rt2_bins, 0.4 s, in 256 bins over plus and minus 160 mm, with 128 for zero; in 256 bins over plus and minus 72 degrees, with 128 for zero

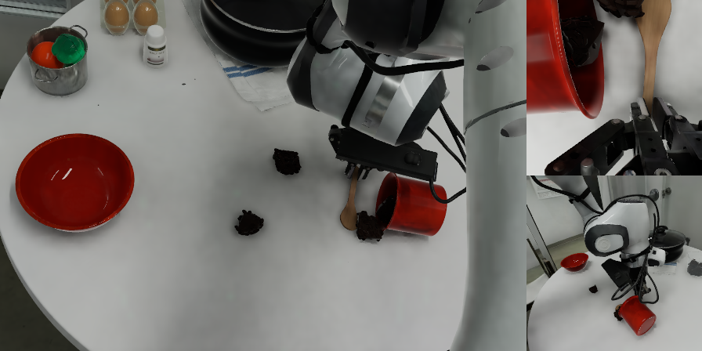R 587 -145 14, 0 0 -100, 32 95 0, 9. Camera 1 197 862, 55 -18 -81, -10 -98 15

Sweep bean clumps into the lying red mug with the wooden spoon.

0 123 140 136 128 128 132 255
